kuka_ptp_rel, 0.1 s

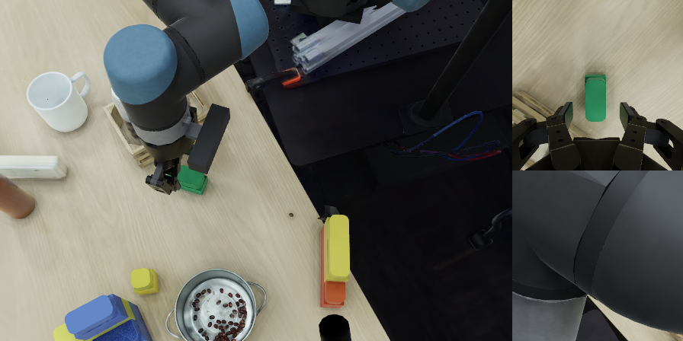R joints -218 -73 127 -145 -90 -123, 439 -174 72, -1 0 -100, 100 -9 -1, 55. Camera 700 15 754, -38 -9 -92, -23 97 0

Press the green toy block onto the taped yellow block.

PTP_REL {A1 -0.02, A2 1.21, A3 0.27, A4 -1.48, A5 0.00, A6 -0.14}
